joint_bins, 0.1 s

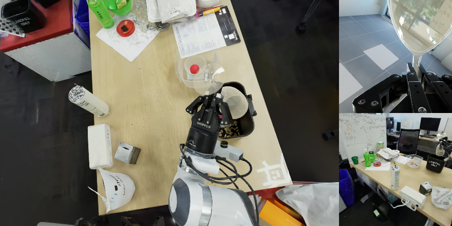R joints -93 49 54 -134 140 102 133, 599 -313 345, 89 -28 35, 41 83 -38, 9. Camera 386 -284 825, 29 17 -94, 3 -99 -17

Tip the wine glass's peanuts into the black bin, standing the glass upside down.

129 128 131 125 128 129 133 1
